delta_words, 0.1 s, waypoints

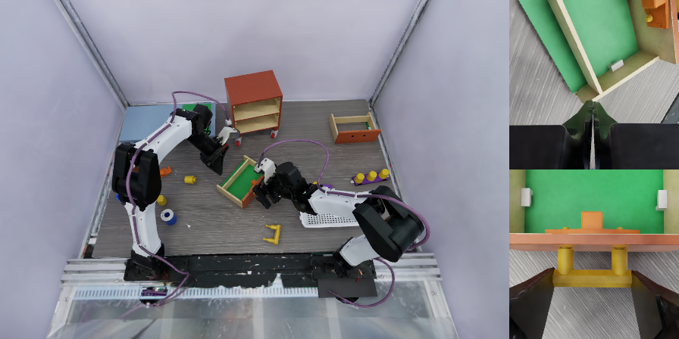R 24 873 425, -64 60 48, 60 0 80, 68. L -132 828 485, 56 81 -14, 45 -44 -77, 3. Camera 929, -1 86 51, 100 1 0

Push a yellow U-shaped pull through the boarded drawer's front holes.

R cw 1 close 41 L down 17 away 27 tipaway 13 cw 18 tipright 8 close 1
